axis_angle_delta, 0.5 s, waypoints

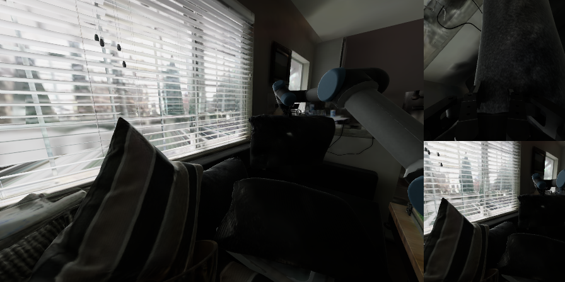R 654 -645 753, -6 -67 -74, -68 57 -47, 31. Camera 305 622 826, 66 -72 -21, -74 -67 -3

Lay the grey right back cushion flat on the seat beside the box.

position: -8.1 -2.0 -8.3; rotation: -0.05 -0.11 -0.99 28.7; gripper: 0.0
